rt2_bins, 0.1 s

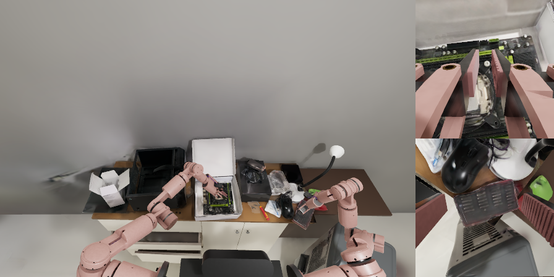R 397 -453 154, 31 -2 -95, 60 -77 21, 81. L 482 -26 77, -6 -61 -79, -99 10 0, 14. Camera -121 60 1201, 69 2 -72, 2 -100 -1

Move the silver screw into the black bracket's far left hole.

0 128 128 128 128 128 128 2 128 128 127 128 128 128 211
